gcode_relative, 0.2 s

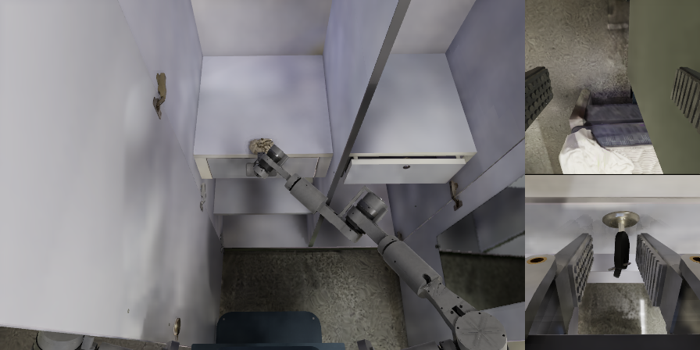R 641 16 -50, 51 0 -86, 0 -100 0, 33. L 376 421 14, 1 -2 -100, -4 -100 2, 81. Camera 11 -1 1111, 46 1 -89, 0 -100 -1

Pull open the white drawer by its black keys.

T1 G91 G1 X0.9 Y0.9 Z1.3 A0.2 B-0.2 C0.1 S0.0
